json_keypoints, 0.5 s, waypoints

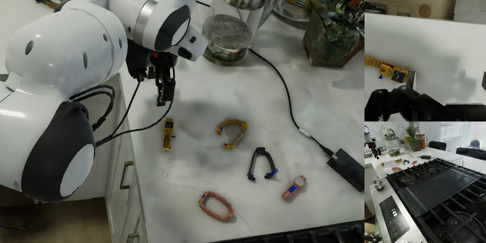R 679 177 62, -2 -4 -100, 53 84 -4, 89. Camera 75 -217 869, 56 28 -78, 64 -74 20
{"arm": {"points": [681.5, 181.7, 181.7, 649.8, 131.2, 64.2, 707.9, 223.0, 59.5]}}

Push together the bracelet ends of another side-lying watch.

{"arm": {"points": [734.3, 25.8, 176.5, 709.7, -22.5, 56.4, 759.1, 74.4, 56.5]}}
